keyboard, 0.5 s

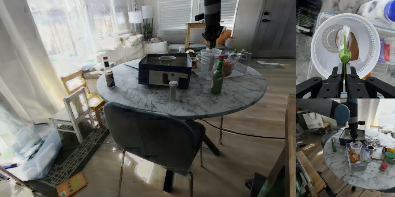R 350 144 841, 19 98 9, 90 -21 38, 3. Camera 334, -3 49 87, 100 7 0

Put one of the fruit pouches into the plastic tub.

> f7 x2
